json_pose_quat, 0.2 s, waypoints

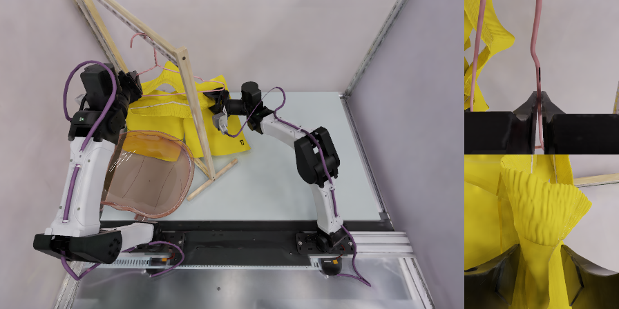R 478 123 258, 14 99 -6, 16 3 99, 49. L 392 311 442, 90 30 -31, 21 32 92, 3. Camera -121 3 852, 51 3 -86, 1 -100 -3
{"right": {"position": [0.478, 0.123, 0.258], "rotation": [0.004, -0.106, -0.719, -0.687], "gripper": 0.049}, "left": {"position": [0.392, 0.311, 0.442], "rotation": [0.399, 0.393, 0.708, 0.431], "gripper": 0.003}}

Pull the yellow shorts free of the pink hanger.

{"right": {"position": [0.472, 0.129, 0.247], "rotation": [0.017, -0.072, -0.731, -0.678], "gripper": 0.012}, "left": {"position": [0.424, 0.345, 0.445], "rotation": [0.403, 0.395, 0.703, 0.432], "gripper": 0.000}}
